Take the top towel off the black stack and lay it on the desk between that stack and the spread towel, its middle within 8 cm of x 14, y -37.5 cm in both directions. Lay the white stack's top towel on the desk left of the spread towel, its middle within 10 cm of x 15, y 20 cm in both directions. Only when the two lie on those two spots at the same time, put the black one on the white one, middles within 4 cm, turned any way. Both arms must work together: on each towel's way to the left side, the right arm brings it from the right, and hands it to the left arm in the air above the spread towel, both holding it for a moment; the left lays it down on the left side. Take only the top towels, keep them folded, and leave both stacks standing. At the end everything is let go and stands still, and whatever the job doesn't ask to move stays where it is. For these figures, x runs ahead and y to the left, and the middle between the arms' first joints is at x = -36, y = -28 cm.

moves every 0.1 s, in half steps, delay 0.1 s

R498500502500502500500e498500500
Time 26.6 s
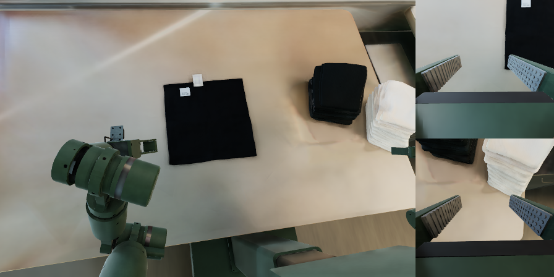C571 R676666298495595530600503510087e688654250 L460662293499595532599497512087e461648235

R493502505500508502500e494500503
R486504512497516506500e487500504
R480506518497522508500e481498508
R473508523497528508500e477498509
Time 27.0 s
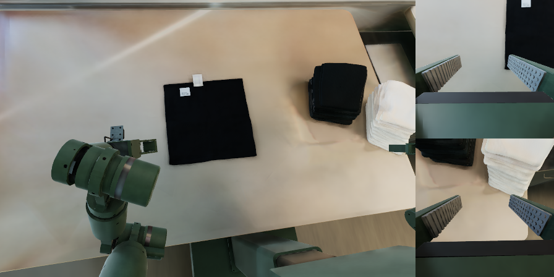C571 R673667300495595529600506498086e685653251 L460662293499595532599497512087e461648235

R468508528495534507500e472496513
R466508532495538507500e466494514
R461510535497544510500e462494511
R457510537499548510500e460494511
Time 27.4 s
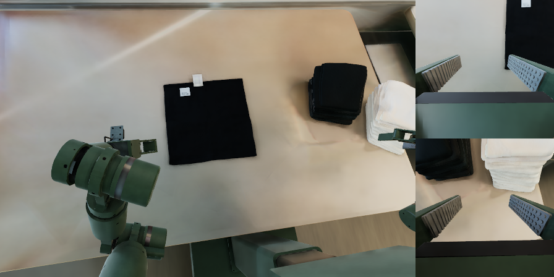C571 R667669306497596528595511472086e680652253 L460662293499595532599497512087e461648235

R455508539499548508500e458490513
R455506539499548506500e454488516
R455504539501550504500e454486514
R453502540503552504500e454486512
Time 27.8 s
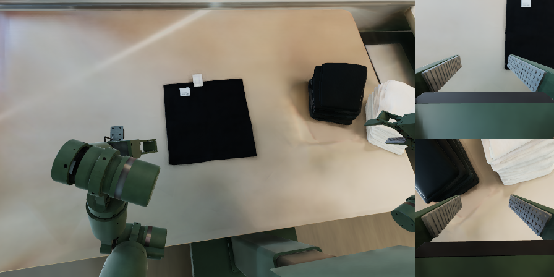C571 R658671315502596528577516438086e671651256 L460662293499595532599497512087e461648235

R453500540505550505500e454484510
R455498539508548503500e455484508
R457494537512546501500e455484506
R459490535514544502500e459484505
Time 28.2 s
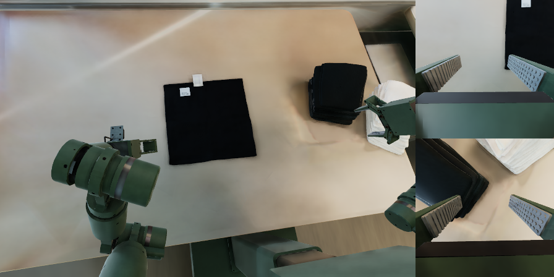C571 R648670324511594531547522415086e661647258 L460662293499595532599497512087e461648235

R462488532514540502500e461482505
R464486530514536502500e463482505
R467486526514532502500e465484504
R471486523514528502500e469486502
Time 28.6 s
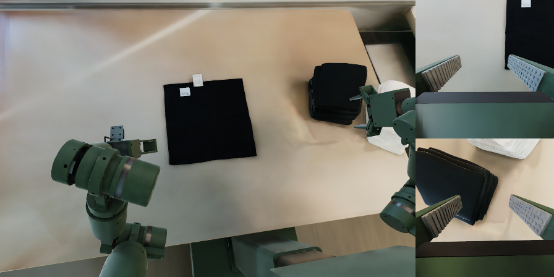C571 R640667332521590537517534407086e652643260 L460662293499595532599497512087e461648235

R475486521514524502500e476488501
R480486516512518501500e482490502
R485490510508512501500e486492500
R491494507504506500500e492496501
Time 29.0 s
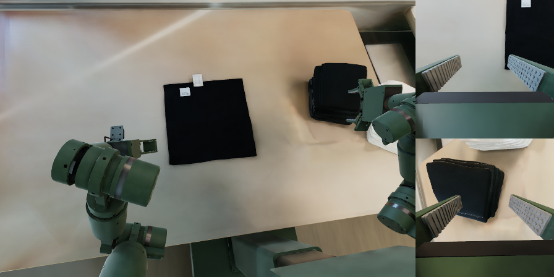C571 R636665335525588541504542409086e648641260 L460662293499595532599497512087e461648235

R496498501e496498500
hold
hold
hold
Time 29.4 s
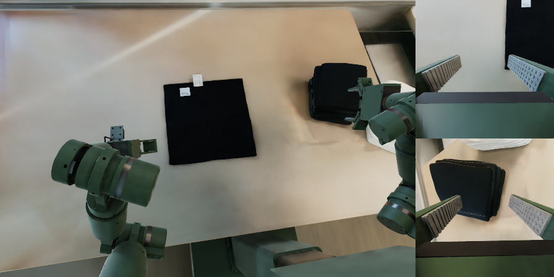C571 R635664336526587542502543410086e647641259 L460662293499595532599497512087e461648235

hold
R504508502504500499464
R507516505506500499464
R508518503504500499472
R508516501504500499492
R508514501506500501507
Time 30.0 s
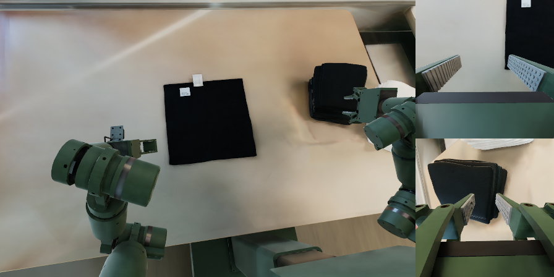C571 R636667337526585545503546411044e649644257 L460662293499595532599497512087e461648235

R506514503
R506514503504500499500
R506510503
R504510500
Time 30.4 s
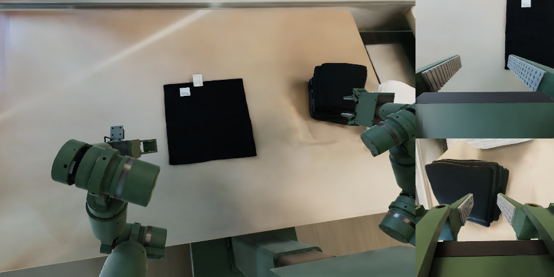C571 R637670337527583548503549413048e652646254 L460662293499595532599497512087e461648235

R502506500502500500500
R502506500
R504506502
R504506502
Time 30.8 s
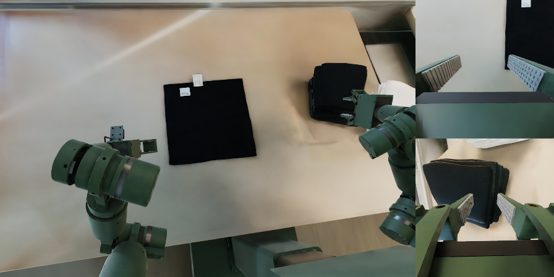C571 R638671338526583549503550414048e653647253 L460662293499595532599497512087e461648235

R502506502
R502506502
R502506502
R502504502
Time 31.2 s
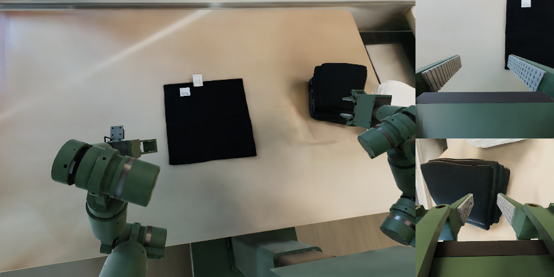C571 R638672338527583549503550414048e653648253 L460662293499595532599497512087e461648235

R502504502
R502504502
R504504500
R502504502
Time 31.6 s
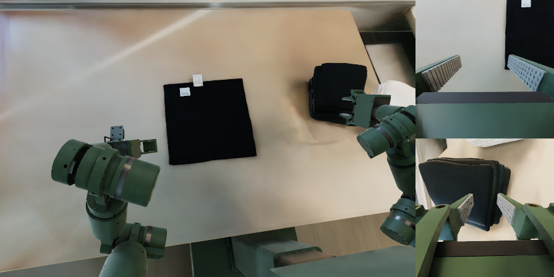C571 R639673338527583549503550414048e654648253 L460662293499595532599497512087e461648235

R502506502
R502504502
R502504502
R502504502
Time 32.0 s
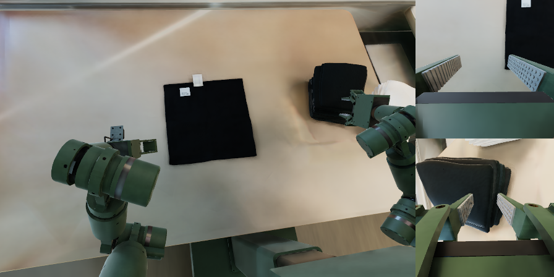C571 R639674339527583549503550414048e654648253 L460662293499595532599497512087e461648235

hold
hold
hold
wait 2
R502502498502500500460
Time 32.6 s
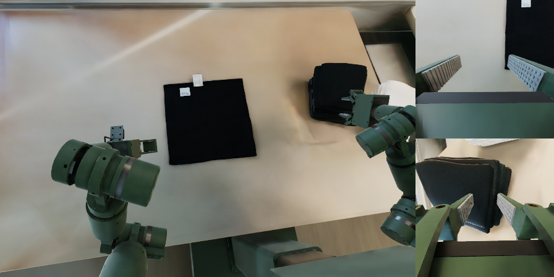C571 R639674339527583549503550414048e655648252 L460662293499595532599497512087e461648235

R502502498502498500460
R500502500500498500463
R500500500500500500483
R500498500500500500492
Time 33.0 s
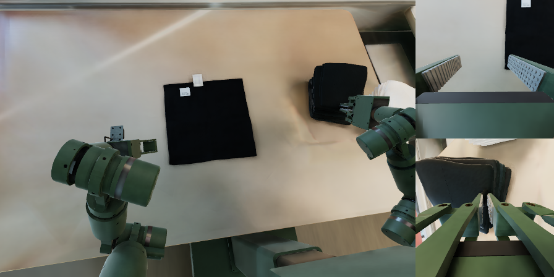C571 R639675339526583550503551414008e655649252 L460662293499595532599497512087e461648235

R500500500500500500492
R500500500500500500492
hold
hold
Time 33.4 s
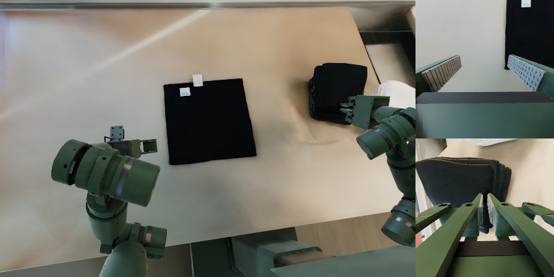C571 R639675339526583550503551414008e655649252 L460662293499595532599497512087e461648235

R500502502500500498522
R500502502498500498522
R500500502498500500520
R500500502500500500505
hold
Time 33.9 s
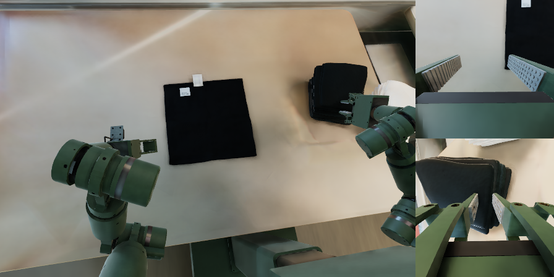C571 R639675339527583549503550414029e655649252 L460662293499595532599497512087e461648235

hold
hold
R500502498500500500471
R500502498500500500471
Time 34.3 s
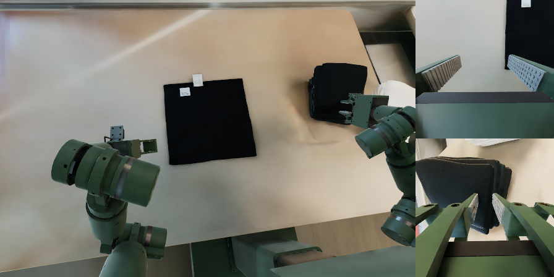C571 R639675339527583549504550414018e655649252 L460662293499595532599497512087e461648235

R500502500500500500482
R500500500500500500492
R500500500500500500492
R500500500500500500492
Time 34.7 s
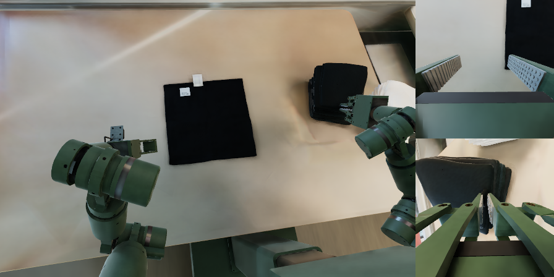C571 R639675339527583549504550414008e655648253 L460662293499595532599497512087e461648235

R500488502
R500476504
R499472506
R499472508
R499472508
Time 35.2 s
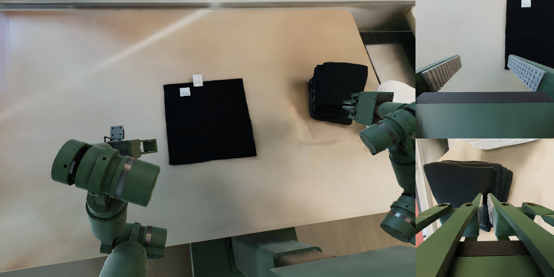C571 R639670340527583549503550414009e654646255 L460662293499595532599497512087e461648235

R499472506
R500480504
R499480506502500502492
R499474506501498504492
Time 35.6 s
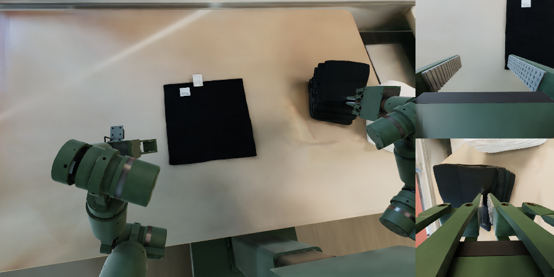C571 R639666341527583550503551414009e653644258 L460662293499595532599497512087e461648235

R499472506
R501472506501498504492
R501472506
R501472506501500504492
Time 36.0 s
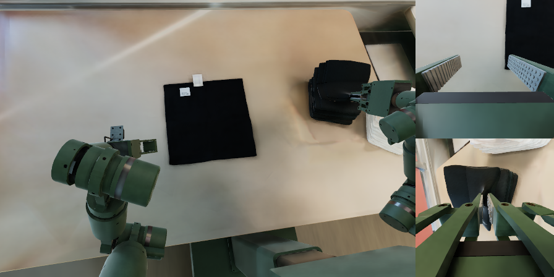C571 R640659342523583551502552414009e652642261 L460662293499595532599497512087e461648235

R499472506503498504492
R500482502
R500482502502498502492
R500476504
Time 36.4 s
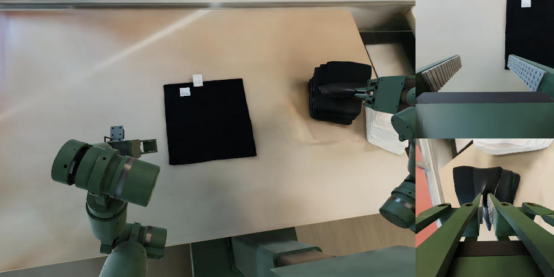C571 R639654343521583552502553415009e651641263 L460662293499595532599497512087e461648235

R499472506501498504492
R499472506503498504492
R501472506503498504492
R501472506503498504492
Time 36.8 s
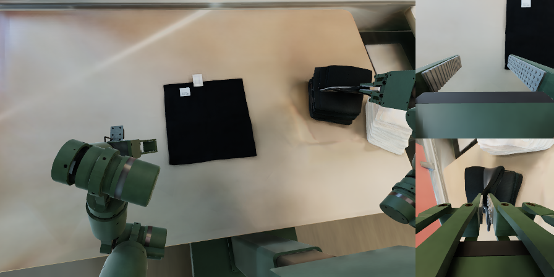C571 R640649344518582554501554416009e651639265 L460662293499595532599497512087e461648235

R499472506503498504492
R500478504
R500478504501498504492
R500474504
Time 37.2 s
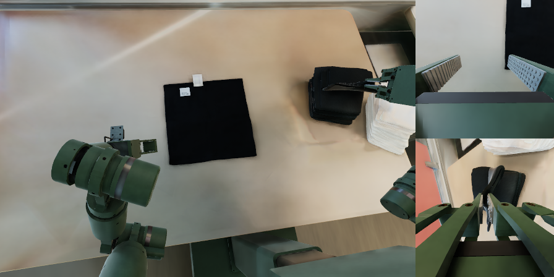C571 R640643345514582556500556417009e651636268 L460662293499595532599497512087e461648235

R500472504501498504492
R499470506503498504492
R501472506503498504492
R501472504503498504492
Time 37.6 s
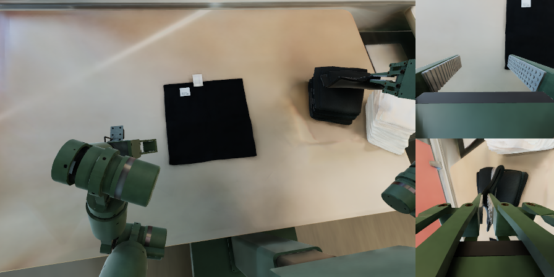C571 R640637346511581557499558418009e650633271 L460662293499595532599497512087e461648235

R500472504
R500478504502498502492
R499476506501498504492
R501474506501498504492
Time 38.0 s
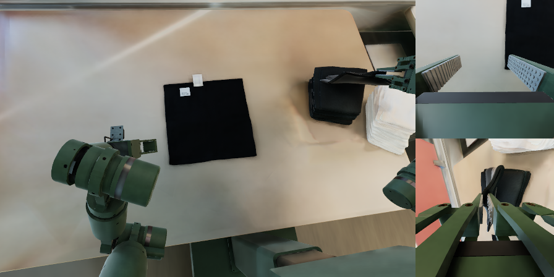C571 R640633347509581558498559419009e650631273 L460662293499595532599497512087e461648235

R499472506503498504492
R500472504503498504492
R500472504503498504492
R499470506503498504492
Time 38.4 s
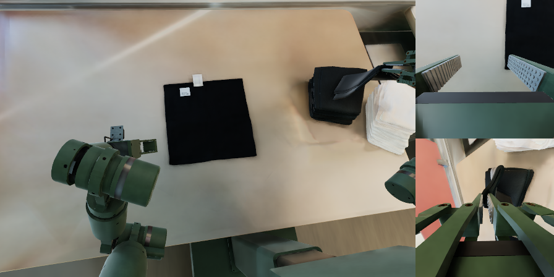C571 R640626348505580560497561420009e649627276 L460662293499595532599497512087e461648235

R501472506
R501478504502498502492
R500488502
hold
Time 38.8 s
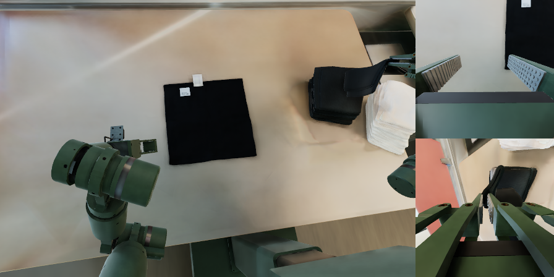C571 R640622349503579561496562421009e649624278 L460662293499595532599497512087e461648235

hold
hold
R486500502500496498492e496500498
R449498506503486490492e489498495
R400500510506474481492e479496491
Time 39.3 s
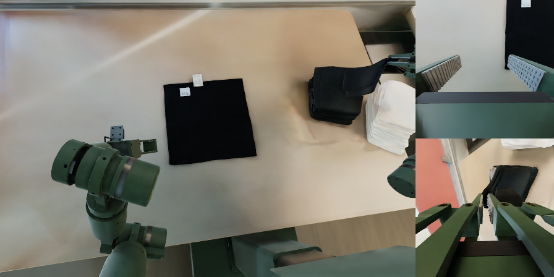C571 R635621350502578563502563422009e647624278 L460662293499595532599497512087e461648235

R356508504509466475492e471494486
R328518493510460471492e464492481
R311534478508456469492e458488479
R311548462508456469492e457488474
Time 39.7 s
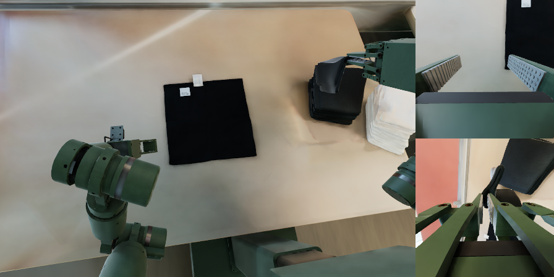C571 R599625349498573568538563433009e641622274 L460662293499595532599497512087e461648235

R327558450510460471492e459490473
R351564447507464475492e463492473
R381560451505470478492e467492476
R414548459504480484492e474492481
